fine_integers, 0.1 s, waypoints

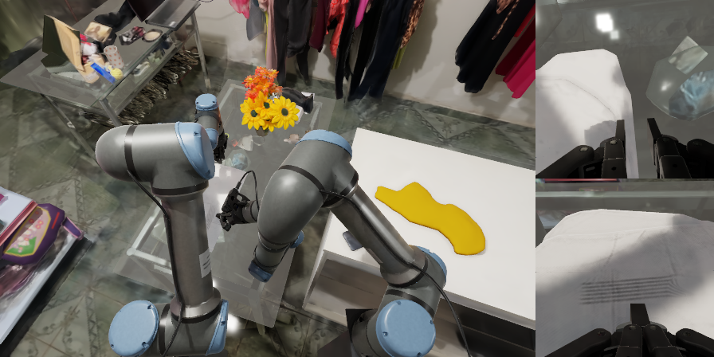R 414 191 31, 24 72 -65, 95 -32 0, 0. L 679 211 42, 0 0 -100, 94 -35 0, 21. Camera -95 -11 1031, 56 2 -83, 1 -100 -2
41385,19080,3108,-20115,-14435,-9298,0,67869,21112,4248,25850,17850,-51,2136

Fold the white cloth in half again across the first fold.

41309,19106,3174,-20181,-14345,-9355,7,67842,21254,3966,25830,17892,-69,2086
